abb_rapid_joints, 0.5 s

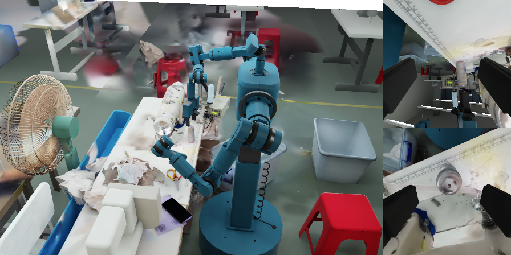R joints -17 75 9 -114 -103 -100 117, 364 -185 154, 0 0 -100, 34 94 0, 72. L joints -109 -97 113 -102 -54 107 -118, 389 94 99, -26 -72 -64, 94 -34 0, 69. Camera 119 1552 1308, 11 -82 -56, -99 -14 0
T_ROB_R: MoveAbsJ [-16.7,74.9,8.9,-114.1,-103.1,-100.2,116.7], vmax, fine, tool0;
T_ROB_R: g_MoveTo 72.0;
T_ROB_L: MoveAbsJ [-109.1,-97.3,113.1,-101.8,-54.1,106.8,-118.1], vmax, fine, tool0;
T_ROB_L: g_MoveTo 69.0;

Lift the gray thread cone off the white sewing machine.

T_ROB_R: MoveAbsJ [-18.1,75.5,7.5,-112.9,-104.8,-99.4,116.2], vmax, fine, tool0;
T_ROB_L: MoveAbsJ [-109.1,-97.3,113.2,-101.7,-54.1,106.8,-118.1], vmax, fine, tool0;
